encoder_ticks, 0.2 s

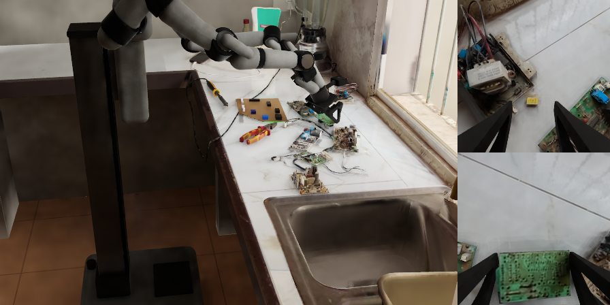R joints -46 1 -27 -43 21 49 -13, 686 -98 28, 45 20 -87, 42 -91 1, 75. L joints -25 6 -14 -81 -4 54 -30, 690 89 60, 56 -37 -74, -55 -83 -1, 46. Torso joints 703. Base. Camera 80 -1849 814, 13 88 -45, 99 -15 0
1520,2063,1739,1555,2287,2609,1900,75,1760,2120,1891,1121,2001,2661,1702,46,703,0,0,2048

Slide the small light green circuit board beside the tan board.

1505,2001,1827,1637,2161,2584,1850,64,1760,2120,1891,1121,2001,2661,1702,46,703,0,0,2048
